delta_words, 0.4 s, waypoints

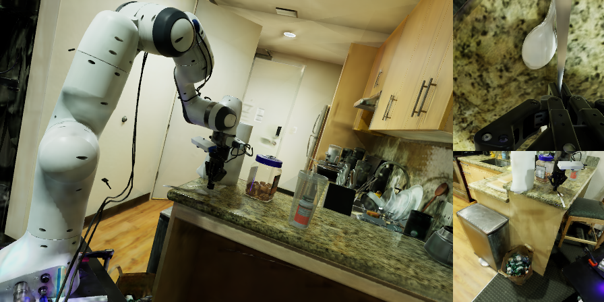R 20 315 1103, 2 100 2, -53 -1 85, 7. Camera 341, 4 15 99, 97 -26 0

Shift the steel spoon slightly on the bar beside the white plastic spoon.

R right 2 down 1 away 5 cw 14 tipleft 1 close 7
